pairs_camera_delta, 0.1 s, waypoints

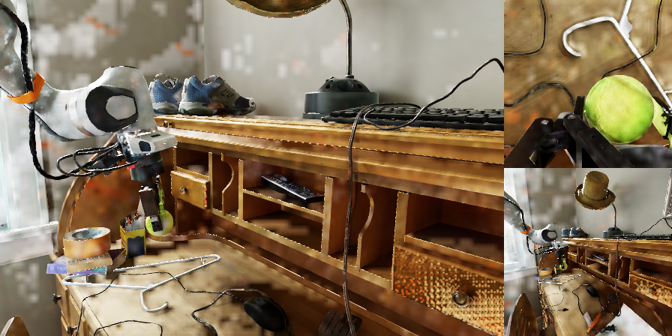R -212 126 787, 16 97 21, -14 -18 97, 61. Camera 453, 1 -98 -18

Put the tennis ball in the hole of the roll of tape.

position x=-48 y=-16 z=+24 rotation rx=-0.1 ry=-4.4 rz=+1.4 grip=-39
